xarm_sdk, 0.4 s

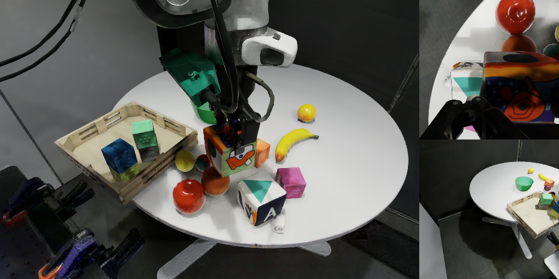R 487 -246 181, -1 2 -100, 43 90 1, 68. Camera 190 -448 487, 58 50 -65, 63 -77 -3
arm.set_servo_cartesian([486.9, -245.9, 181.5, 179.4, -0.8, 154.6])
arm.set_gripper_position(650)

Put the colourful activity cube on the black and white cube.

arm.set_servo_cartesian([503.5, -299.8, 159.5, 180.0, -0.5, 154.1])
arm.set_gripper_position(257)
